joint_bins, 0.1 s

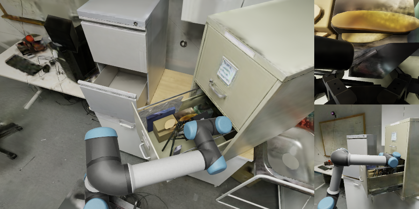R joints -231 -72 79 -86 -64 -104, 550 -297 216, 24 41 -88, 78 -63 -8, 85. Camera 19 -301 1102, 57 23 -79, 39 -92 1

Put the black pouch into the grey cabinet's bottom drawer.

128 128 128 128 128 128 243
